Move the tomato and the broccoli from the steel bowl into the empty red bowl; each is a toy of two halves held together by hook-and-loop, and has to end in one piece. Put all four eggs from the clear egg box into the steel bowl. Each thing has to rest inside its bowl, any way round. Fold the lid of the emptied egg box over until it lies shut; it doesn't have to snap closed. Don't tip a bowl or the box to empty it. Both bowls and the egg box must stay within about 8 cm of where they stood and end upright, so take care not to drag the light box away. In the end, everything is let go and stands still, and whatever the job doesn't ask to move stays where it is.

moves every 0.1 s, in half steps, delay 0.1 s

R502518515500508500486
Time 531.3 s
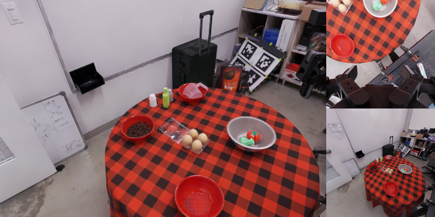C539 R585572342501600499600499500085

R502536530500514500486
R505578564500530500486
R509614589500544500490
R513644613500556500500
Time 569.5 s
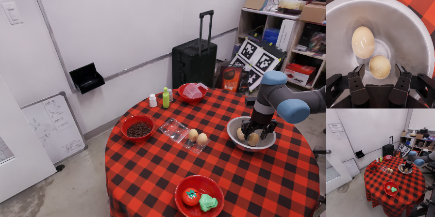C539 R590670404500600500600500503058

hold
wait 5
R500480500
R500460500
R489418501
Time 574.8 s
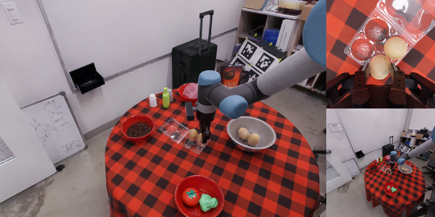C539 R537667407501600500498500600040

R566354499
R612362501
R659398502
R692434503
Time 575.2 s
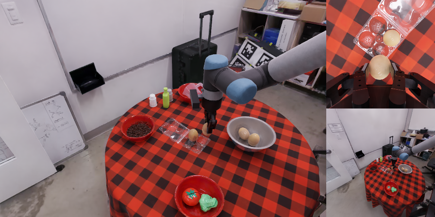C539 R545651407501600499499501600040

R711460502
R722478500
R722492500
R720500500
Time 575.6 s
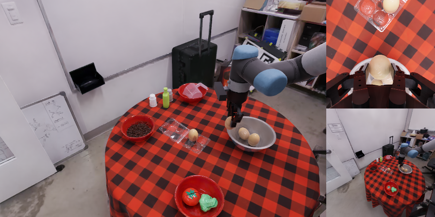C539 R570647407501600499499501600040

R686506501
R655510501
R604508499
R564504501
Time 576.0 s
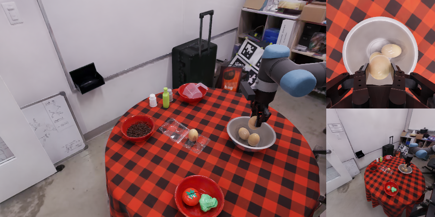C539 R593649407500600499499501600040

R535500501
R518496501
R508494502
R504494501
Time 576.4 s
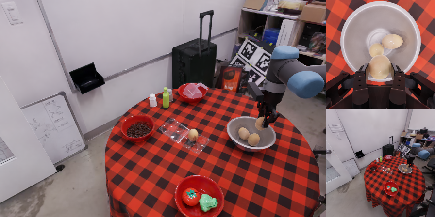C539 R596650407500600499499501600040

R502494501
R502496501
hold
hold
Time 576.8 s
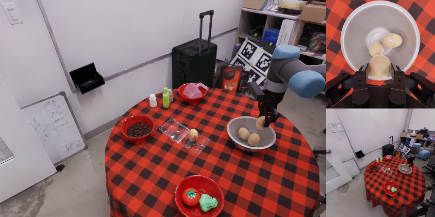C539 R596649408500600500498500600040

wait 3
R476500487
R457500476
R422508458
R395516442
R410550451
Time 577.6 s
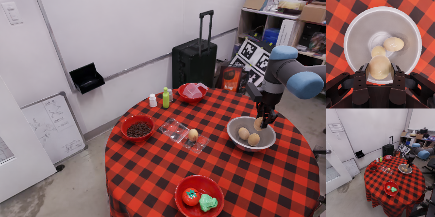C539 R591649404500600500498500600040

R431582463
R459600476
R479608486
R490598491
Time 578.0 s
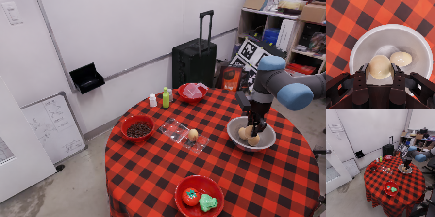C539 R583658401500600500498500600040

R495586495
R497562495
R497542495
R499526496500500500518
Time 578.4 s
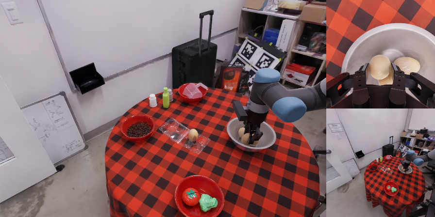C539 R582667400500600500498500600040

R499516496500500500518
R499508498500500500518
R499504498500500500518
R499500498500500500514
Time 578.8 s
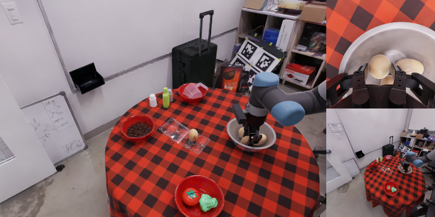C539 R582669400500600500498500600058

R500498500
R500496500
R500496500
R499496502
R499496502
R499496502
R499496502
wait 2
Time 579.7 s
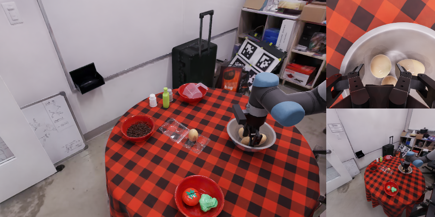C539 R582668400500600500498500600058

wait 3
R499480502
R500458500
R486418505500494500500
R473386507500488500500
R439392517500448500500
R410410525500408500500
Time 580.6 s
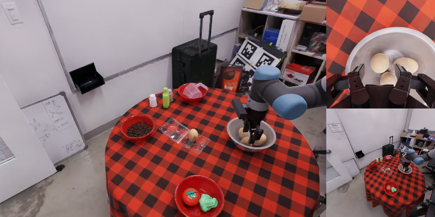C539 R580659400500600500495500600058

R379440533500374500500
R357464540500350500500
R341482544500338500500
R333494543498332499500
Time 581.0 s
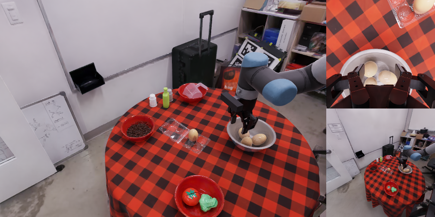C539 R563651405500600501438500579058

R331502543498330499500
R331506541498330499500
R336514540498350499500
R342520540498370499500
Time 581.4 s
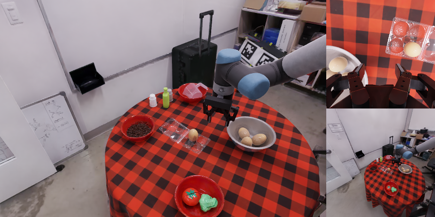C539 R543651411500600500402500521058

R364524533498408499500
R384528529500442500500
R421524518500468500500
R449520511500484500500
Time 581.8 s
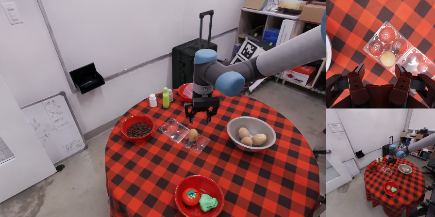C539 R528653415500600501400500491058

R474516505498492499500
R487512501
R496510501
R498508499
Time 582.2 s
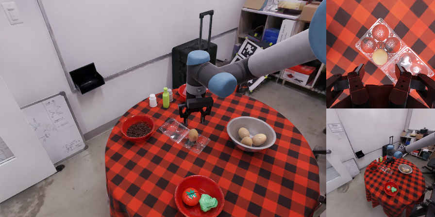C539 R526654416500600500401500489058

R499508498
R501506498
hold
hold
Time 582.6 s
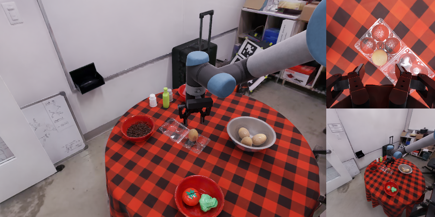C539 R526655415500600500401500489058

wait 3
R502522501
R502548501
R502572501
R502590501
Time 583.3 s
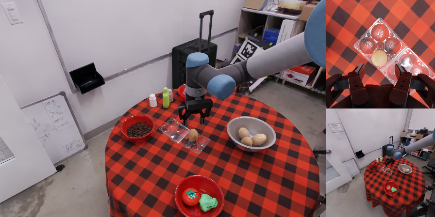C539 R526658416500600500401500488058

R502588501
R502582501
R504560499
R504540499
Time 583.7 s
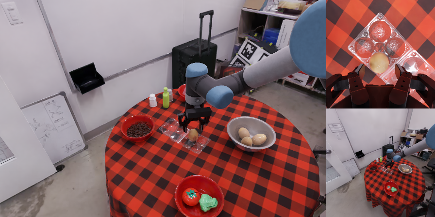C539 R526668416500600500401500489058

R504524499
R502512499
R502506499500498500460
R502502499500498500460
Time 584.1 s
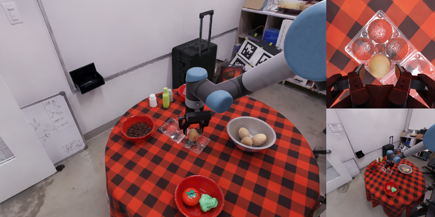C539 R526670416500600500401500489058

R502498501500500500460
R500494500
R500472500500500500460
R500448500500500500460
